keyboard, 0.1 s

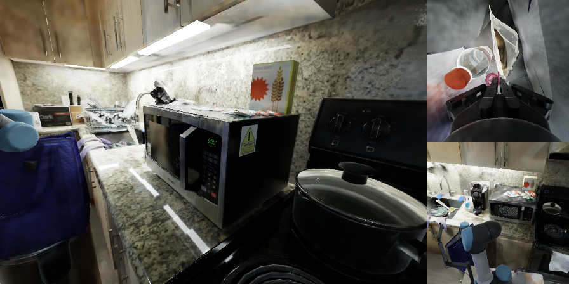R -690 366 541, -22 98 -1, 14 2 -99, 5. Camera 337, 1 26 96, 100 -4 0

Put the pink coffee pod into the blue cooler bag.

> x4
